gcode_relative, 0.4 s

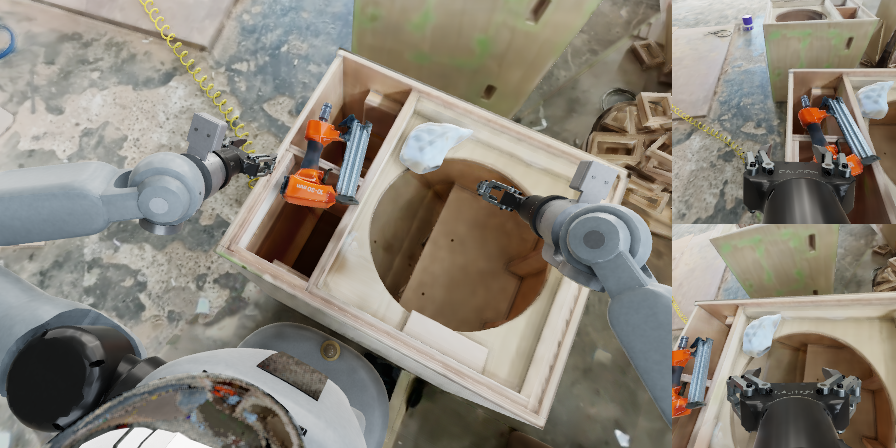R 553 -170 874, 46 30 -84, 18 -95 -24, 100. L 418 287 883, 65 6 -75, 4 -100 -5, 69. Camera 149 -31 1605, 26 15 -95, 47 -88 -1

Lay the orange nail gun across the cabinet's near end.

T1 G91 G1 X0.0 Y0.0 Z0.0 A0.0 B0.0 C0.0 S101.0
T2 G91 G1 X14.4 Y-70.8 Z-23.0 A5.1 B7.9 C13.2 S56.3
